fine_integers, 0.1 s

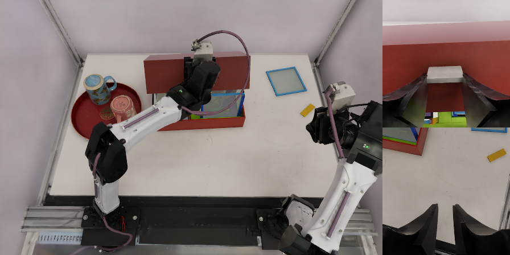R 212 -333 307, 79 22 -57, 27 -96 1, 22. L 444 2 280, 96 5 -27, 4 -100 -2, 44. Camera -174 9 981, 49 2 -87, 1 -100 -1
21211,-33265,30730,-26563,-3761,-13975,2187,44395,228,28045,-24680,-365,-18757,4403

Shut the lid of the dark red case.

21190,-33244,30710,-26559,-3755,-13956,2232,39511,774,25037,-25257,-1055,-17746,0
